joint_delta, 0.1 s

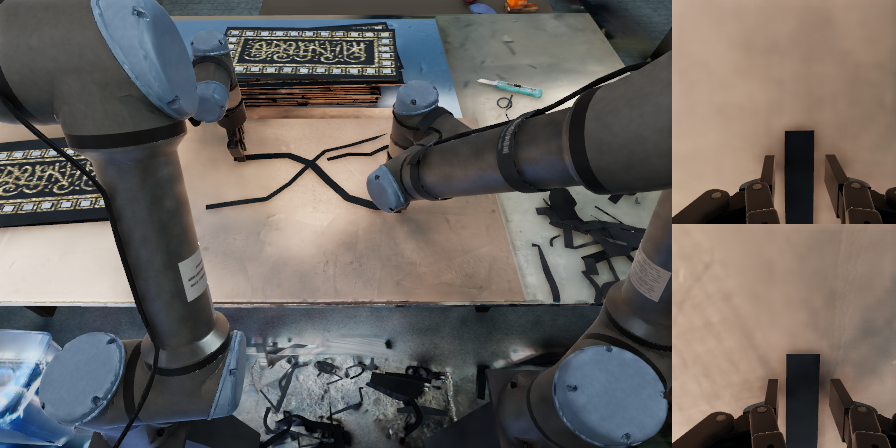R joints -49 -109 -119 -42 90 128, 467 -121 18, 0 0 -100, -100 -4 0, 36. L joints -83 -120 -100 -50 90 -91, 622 286 22, 0 0 -100, 99 12 0, 36. Camera -113 -2 762, 57 3 -82, 3 -100 -1

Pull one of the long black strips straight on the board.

R500499499503500500499 L499497499504500499500
